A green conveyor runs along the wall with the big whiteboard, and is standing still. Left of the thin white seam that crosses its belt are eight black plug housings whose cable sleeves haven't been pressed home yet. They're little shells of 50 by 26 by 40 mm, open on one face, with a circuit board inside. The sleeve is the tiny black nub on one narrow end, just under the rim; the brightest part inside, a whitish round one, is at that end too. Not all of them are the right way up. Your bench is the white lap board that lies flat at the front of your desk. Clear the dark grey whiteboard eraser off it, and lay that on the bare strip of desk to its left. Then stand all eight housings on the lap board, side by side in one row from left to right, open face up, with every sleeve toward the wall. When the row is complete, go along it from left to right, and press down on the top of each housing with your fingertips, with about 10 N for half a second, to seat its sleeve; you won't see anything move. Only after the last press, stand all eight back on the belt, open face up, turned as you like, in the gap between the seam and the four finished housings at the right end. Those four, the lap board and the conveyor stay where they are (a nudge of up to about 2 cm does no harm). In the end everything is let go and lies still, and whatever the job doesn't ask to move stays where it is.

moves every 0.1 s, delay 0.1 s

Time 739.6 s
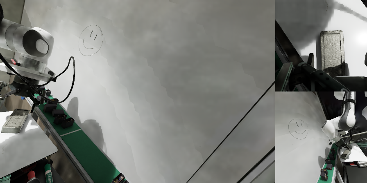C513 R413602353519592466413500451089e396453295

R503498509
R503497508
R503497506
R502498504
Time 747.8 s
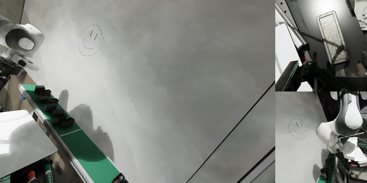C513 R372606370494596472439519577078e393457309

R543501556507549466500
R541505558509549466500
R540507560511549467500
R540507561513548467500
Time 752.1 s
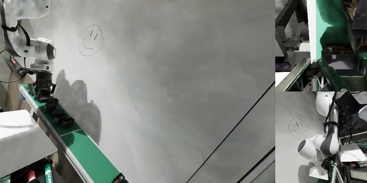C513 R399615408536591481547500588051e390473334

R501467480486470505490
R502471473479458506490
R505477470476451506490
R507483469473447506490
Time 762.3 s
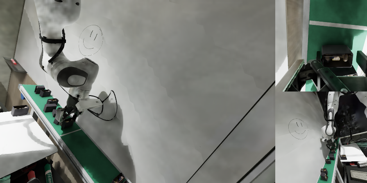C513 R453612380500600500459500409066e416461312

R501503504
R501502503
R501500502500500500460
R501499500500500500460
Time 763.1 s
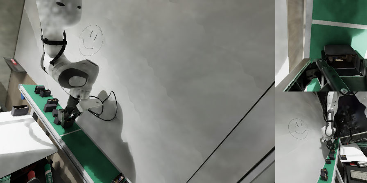C513 R454613381500600500460500408051e417462313

R501459493499501499490
R498446489498501498490
R480446481496502495490
R462451473494503493490
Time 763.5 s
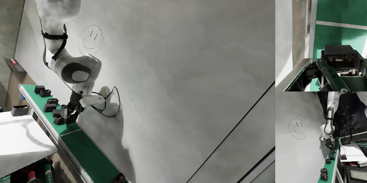C513 R455605382501600500460501408051e413459308

R435467463494504494490
R417480455495504495490
R409491451497505499490
R410497449499505502490
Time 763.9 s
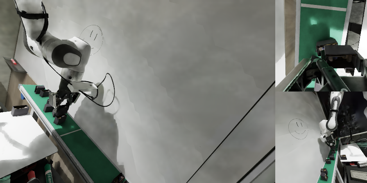C513 R438597376506600496459499409051e404454297

R426508457501506504490
R442518467503506506490
R463530479503506505490
R478538488502505504490
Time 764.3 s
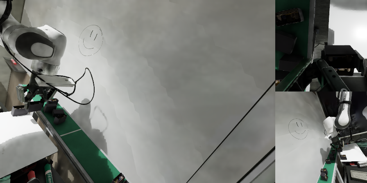C513 R417600366503600496458498409051e396452290

R487535493501505503490
R490529497500504503490
R492519498500504502490
R494510499500504501490
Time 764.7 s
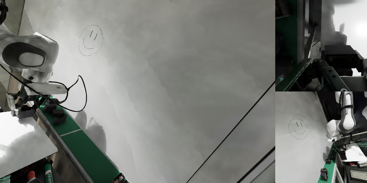C513 R413609364500600497457498410051e399453296

R496503500500504501490
R497500501500503501490
R497499501500503501490
R497499500500503501490
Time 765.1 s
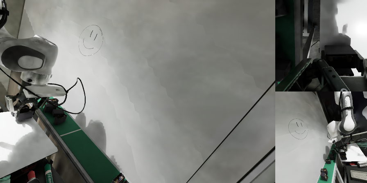C513 R413611364500600497457498410051e400454299

R497499500
R497499500
R497499499
hold
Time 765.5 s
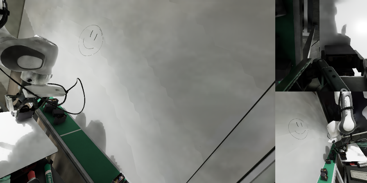C513 R412611364499600498455497411051e400454299

hold
hold
R501499499
hold
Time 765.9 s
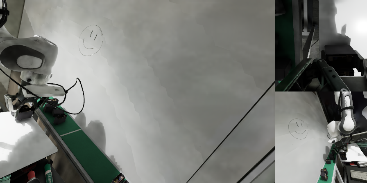C513 R412611364499600498454497411051e399454299

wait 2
R500502499
R500504499
R500504499500500499527
R500505499500500499527
R500505499500500499527
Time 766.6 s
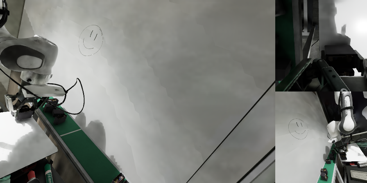C513 R412611364499600498454497411055e399454299

R501505499500499499518
R501504499500499499509
R502503499
R501493498
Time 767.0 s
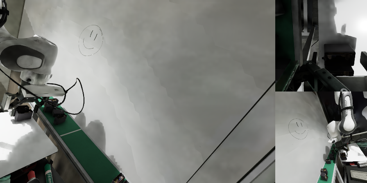C513 R412611364499600497454497411077e399454299

R501483498
R507476502500498500500
R514469505500496500500
R533472516501492500500
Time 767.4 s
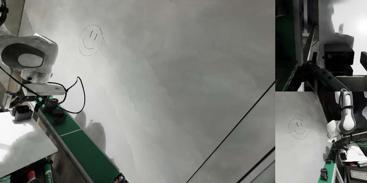C513 R413608365500600497454497411077e399453297

R549477526502488500500
R562486533501485501500
R570494537500484500500
R566504535499485500500
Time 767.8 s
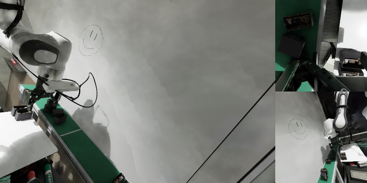C513 R425601372501600501462501407077e400453294

R558513532499486501500
R539521523498489501500
R524525515498492501500
R512520509498494501500
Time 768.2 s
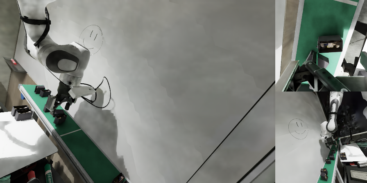C513 R441603380501600501472501404077e407456302

R507513506499496500500
R507506505500496500500
R507502505501497499500
R506500504501497499500
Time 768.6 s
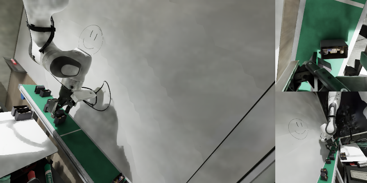C513 R441607381500600499473499404077e409458307

R506501504501497499500
R505501503
R504502502
R502502501
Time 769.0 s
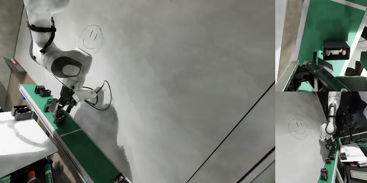C513 R443606381501600499475500403077e410458308

hold
R498500501
R498500501
hold
